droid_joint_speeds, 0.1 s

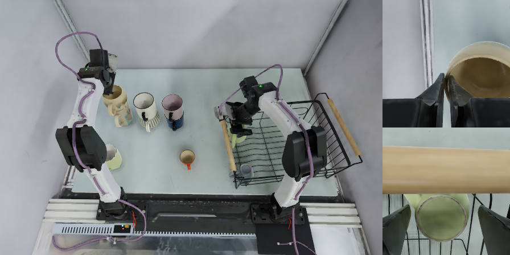R joints 18 102 86 -66 -26 -82, 329 -153 127, 0 47 -88, 98 18 10, 84. L joints 4 106 103 -51 -17 17, 444 401 213, 56 32 -77, 0 -92 -38, 4. Camera -174 -3 966, 51 4 -86, 2 -100 -3

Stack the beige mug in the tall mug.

[0.00, 0.01, 0.02, -0.01, 0.00, 0.00, 0.00, 0.00, -0.01, -0.01, 0.00, 0.00, 0.00, 1.00]
